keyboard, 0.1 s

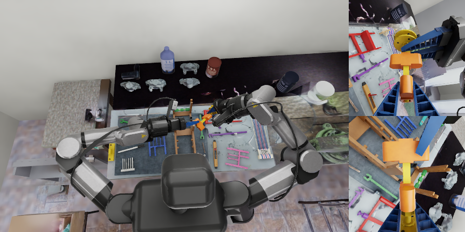R 161 881 379, -54 83 14, -59 -49 65, 18. L 86 868 333, 91 30 27, 38 -87 -31, 18. Camera 1133, -2 92 39, 100 2 0

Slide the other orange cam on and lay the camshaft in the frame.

R> x18 L> d1 w1 x18
